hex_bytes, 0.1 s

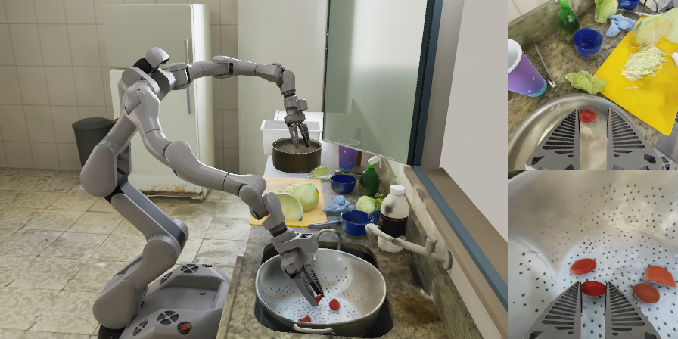R 198 865 1189, 48 84 -26, -48 1 -88, 41. L 231 623 2052, 23 86 -45, -86 -4 -51, 50. Camera 920, 0 34 94, 100 0 0

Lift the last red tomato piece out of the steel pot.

7F17FC8127FB7EA7E0A6D8058057F97F580C80B91D
